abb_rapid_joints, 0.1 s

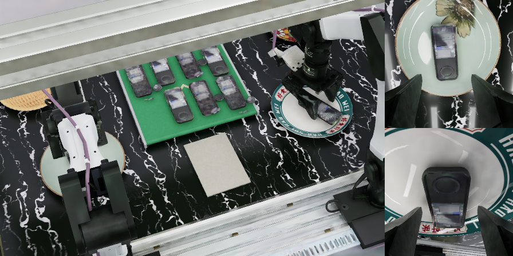R joints 4 106 66 -51 0 -22, 281 -295 30, -3 -1 -100, 44 -90 0, 68. L joints -1 71 48 -33 -1 -1, 291 308 117, 56 1 -83, 1 -100 0, 64. Camera -522 323 1198, 57 -20 -80, -33 -94 0
T_ROB_R: MoveAbsJ [4.5,106.4,66.3,-51.5,0.0,-21.7], vmax, fine, tool0;
T_ROB_R: g_MoveTo 67.7;
T_ROB_L: MoveAbsJ [-1.0,71.0,48.5,-33.2,-1.2,-1.3], vmax, fine, tool0;
T_ROB_L: g_MoveTo 63.9;

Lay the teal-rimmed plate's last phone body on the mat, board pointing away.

T_ROB_R: MoveAbsJ [5.0,106.7,65.8,-50.9,1.1,-21.2], vmax, fine, tool0;
T_ROB_R: g_MoveTo 68.3;
T_ROB_L: g_MoveTo 64.3;
